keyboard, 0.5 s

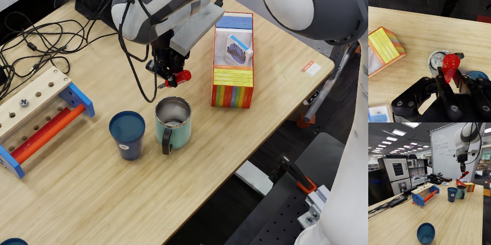R -8 872 683, 17 97 -15, -59 -2 -81, 24. Camera 1101, 1 84 54, 100 -1 0

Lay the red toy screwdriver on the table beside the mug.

> a39 f4 w55 i4 q7 j11 x24
